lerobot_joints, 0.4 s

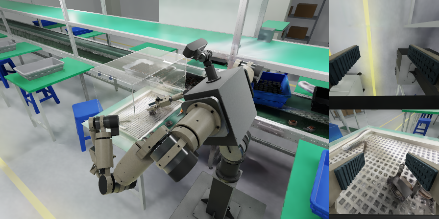R joints -58 105 90 -98 24 49 -42, 570 -126 95, 78 44 -44, 49 -87 -2, 64. L joints -148 -72 118 -118 -39 133 -47, 371 455 91, -2 1 -100, 1 -100 -1, 75. Camera -255 806 923, 48 -67 -56, -81 -59 0
{"right_j1.pos": -57.8, "right_j2.pos": 105.0, "right_j3.pos": 90.0, "right_j4.pos": -98.0, "right_j5.pos": 23.8, "right_j6.pos": 48.7, "right_j7.pos": -42.4, "right_grip.pos": 85, "left_j1.pos": -147.7, "left_j2.pos": -72.4, "left_j3.pos": 117.6, "left_j4.pos": -118.2, "left_j5.pos": -39.0, "left_j6.pos": 133.0, "left_j7.pos": -47.1, "left_grip.pos": 100}

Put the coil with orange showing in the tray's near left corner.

{"right_j1.pos": -58.2, "right_j2.pos": 105.6, "right_j3.pos": 107.7, "right_j4.pos": -105.5, "right_j5.pos": 20.9, "right_j6.pos": 53.8, "right_j7.pos": -42.3, "right_grip.pos": 85, "left_j1.pos": -147.7, "left_j2.pos": -72.4, "left_j3.pos": 117.6, "left_j4.pos": -118.2, "left_j5.pos": -39.0, "left_j6.pos": 133.0, "left_j7.pos": -47.1, "left_grip.pos": 100}
